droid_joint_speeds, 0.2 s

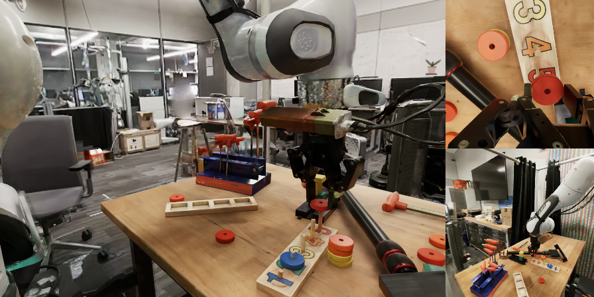R joints 37 10 -43 -137 13 146 -15, 507 -61 75, 3 -1 -100, 2 100 -1, 35. Camera 65 -308 277, 63 75 -21, 76 -65 -2

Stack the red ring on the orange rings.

[-0.01, -0.18, -0.02, 0.00, -0.21, -0.10, 0.14, 1.00]
